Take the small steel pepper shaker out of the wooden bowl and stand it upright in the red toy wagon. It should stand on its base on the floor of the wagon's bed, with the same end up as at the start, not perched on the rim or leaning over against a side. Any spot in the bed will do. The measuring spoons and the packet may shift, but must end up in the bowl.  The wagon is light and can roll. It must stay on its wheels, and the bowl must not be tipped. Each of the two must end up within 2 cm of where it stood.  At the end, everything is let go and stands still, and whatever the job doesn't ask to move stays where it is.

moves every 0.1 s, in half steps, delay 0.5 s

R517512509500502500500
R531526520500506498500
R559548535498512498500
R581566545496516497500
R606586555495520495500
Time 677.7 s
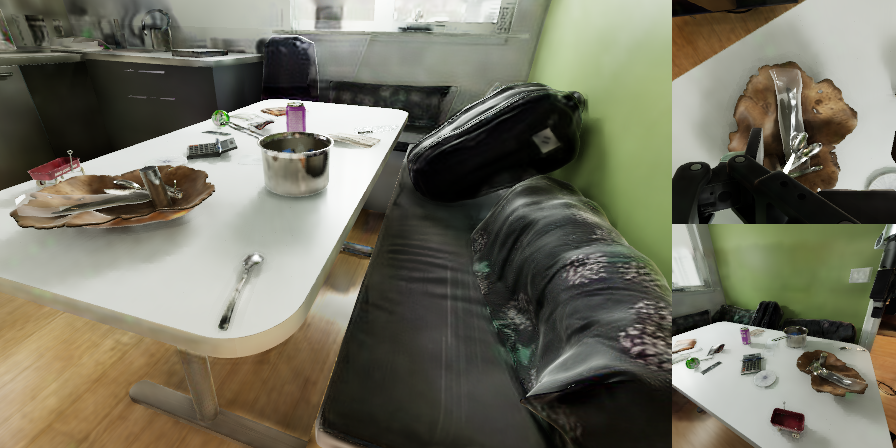C531 R380502364492600502433493574088e341408255

R622598568493522495500
R624602577491524494500
R621604583491524496500
R612602581492522497500
R602598577492520499500
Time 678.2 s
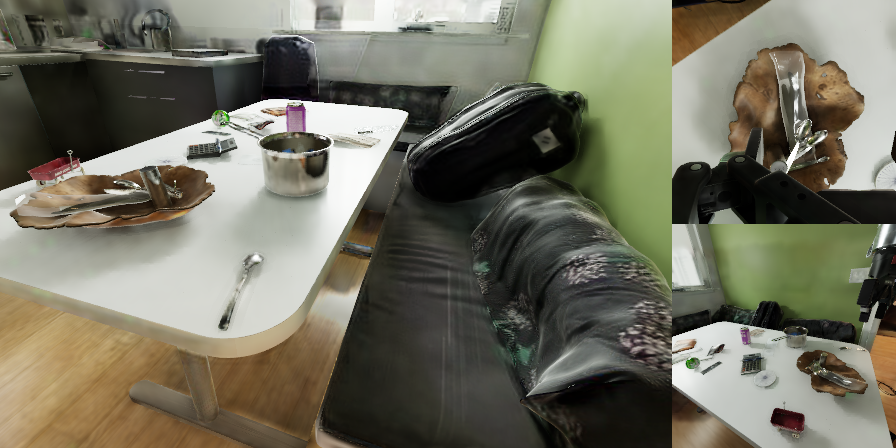C531 R387508369493600505436492577088e345405263

R589588569494518499500
R578580563494516499500
R566568552496514497500
R557558545496512497500
R547544535496510497500
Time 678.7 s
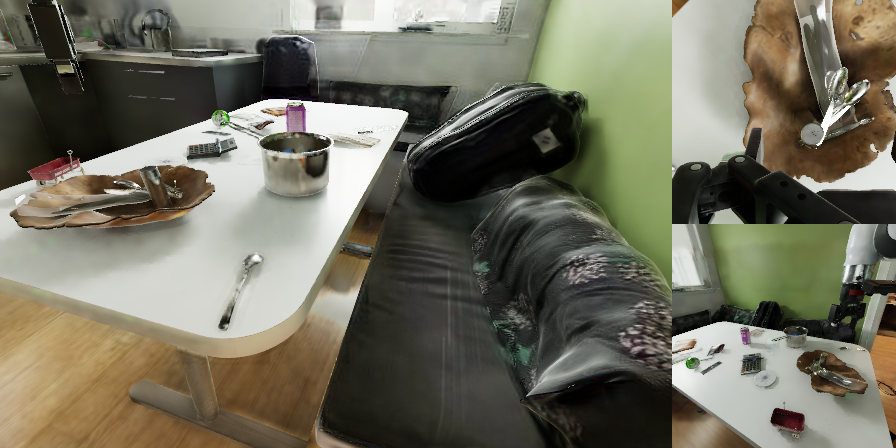C531 R408526380498600503448497585088e360400287

R539534529498508498500
R529520519498506498500
R522510512
R517504505
R516500503
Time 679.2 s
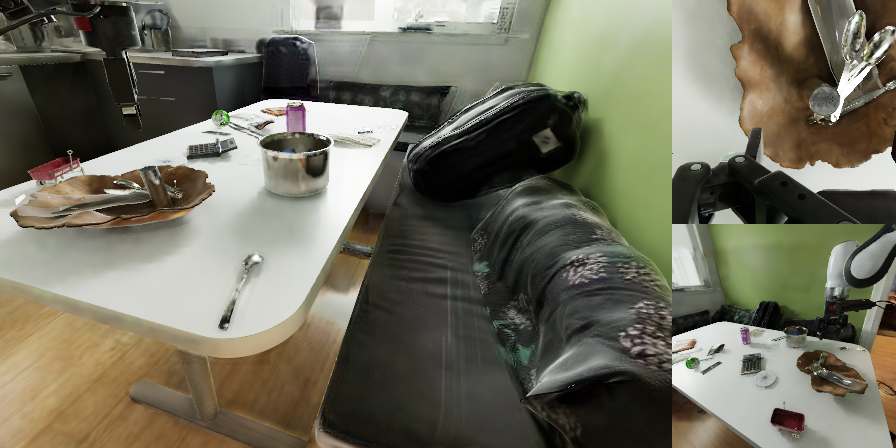C531 R420540388499600501455499589088e375404304

R514500500
R514500500
R512500500
R508500501
R502500500
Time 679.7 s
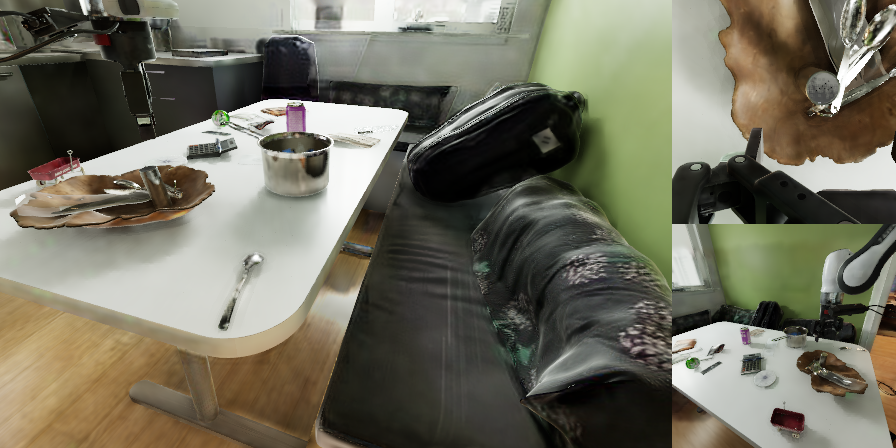C531 R423543391499600501457499590088e380406308

hold
hold
hold
hold
hold
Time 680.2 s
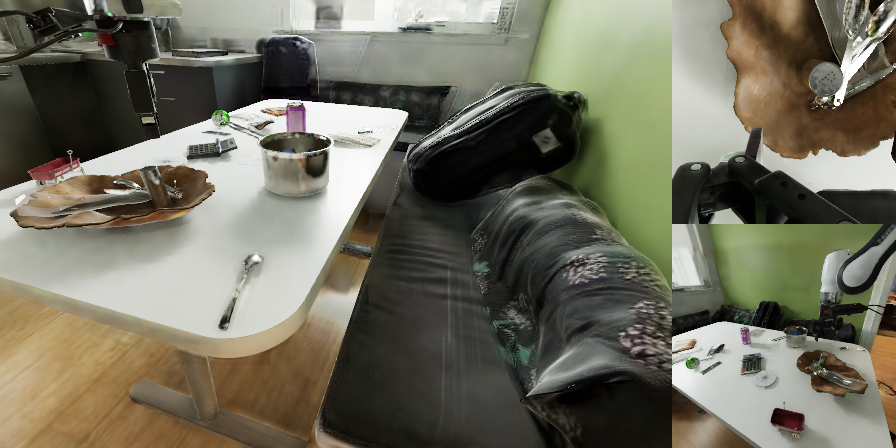C531 R425543392500600500458500591088e380406308

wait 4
R490514498501500496476
R480530498504500491476
R468554496507500485479
R458572497509500481489
R460582495511500484500
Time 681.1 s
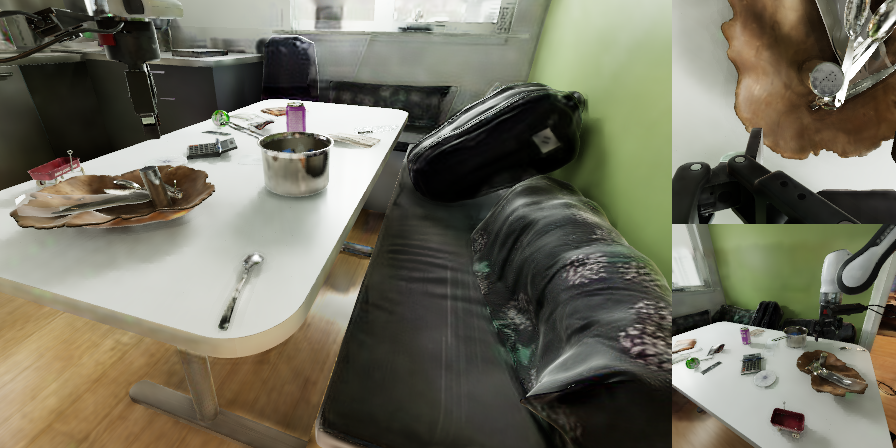C531 R425543391500600500458500591088e381407309

R468580494510500488500
R482570497507500495500
R492562501506500499500
R497548504
R501538506
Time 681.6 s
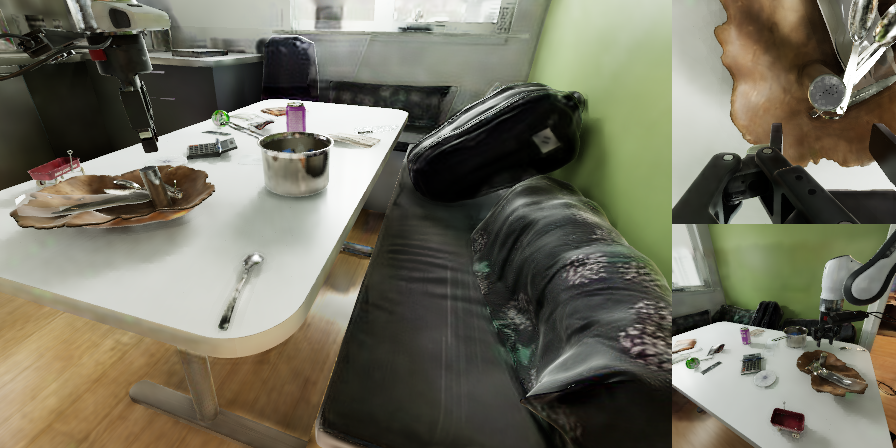C531 R421550391508600501458503591064e381408311

R501524508
R498512510
R498506510
R498504510
R499504508
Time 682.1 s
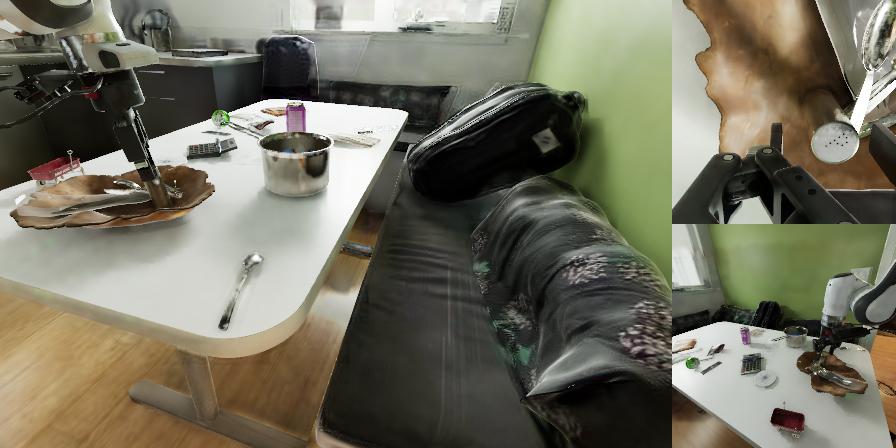C531 R419561390511599502458503591064e385411316

R499504508
R497504506
R498504502
hold
hold
